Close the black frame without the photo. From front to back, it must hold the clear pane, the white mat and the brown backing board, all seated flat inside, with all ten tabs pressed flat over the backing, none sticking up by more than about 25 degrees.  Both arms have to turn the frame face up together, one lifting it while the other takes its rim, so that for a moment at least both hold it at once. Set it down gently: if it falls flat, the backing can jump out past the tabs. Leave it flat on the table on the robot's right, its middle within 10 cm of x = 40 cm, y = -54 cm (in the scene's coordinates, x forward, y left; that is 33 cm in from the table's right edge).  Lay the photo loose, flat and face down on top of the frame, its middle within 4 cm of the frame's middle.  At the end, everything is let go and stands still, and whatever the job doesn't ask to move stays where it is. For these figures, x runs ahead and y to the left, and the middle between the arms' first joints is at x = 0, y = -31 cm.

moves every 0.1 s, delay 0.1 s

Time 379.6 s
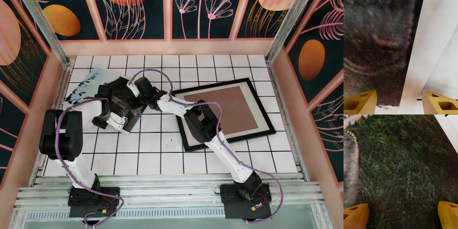C560 R453737412442565550565499576067 L421736378481593532465524410042

R511540482490499490500 L521465533534511476500
R511540482490499490500 L521464532535514474500
R511540482490499490500 L522463532535516474500
R511540482490499490500 L522464530534518474500
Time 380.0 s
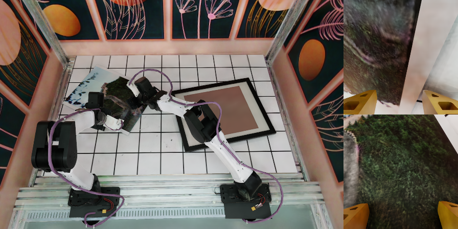C560 R453737412442565550565499576067 L421735377495588548467544416042

R511540482490499490500 L522465528534519475500
R511540482490499490500 L521468523533519476494
R511540482490498490500 L519470518532519478494
R512540482490499490500 L514471516526515484490
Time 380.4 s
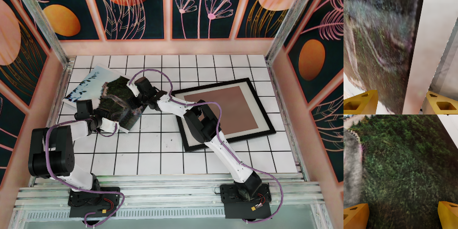C560 R453737412442564550565499576067 L423735379518574564472567431037

R511540482490499490500 L511473515523513488488
R511540481490498490500 L509476514521511490488
R512540482490499490500 L506480510520510490493
R511540482490498490500 L505481508517508492500
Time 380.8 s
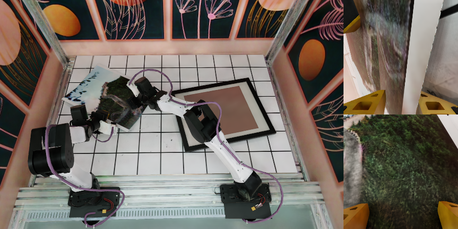C560 R453737412442564550565499576067 L425735380530564571476577441023

R511540482490498490500 L504478510515507494500
R511540482490499490500 L504479509513507496500
R511540482490499490500 L503480509511506497494
R512540482490499490500 L503482508510505497494
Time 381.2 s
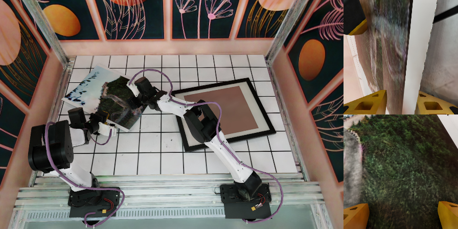C560 R453737412442564550565499576067 L425734380535559573478581446020

R511540482490498490500 L503482507509504498489
R511540482490499490500 L502483507509504498491
R511540482490499490500 L501485506507503499493
R511540482490498490500 L501488504505502500495
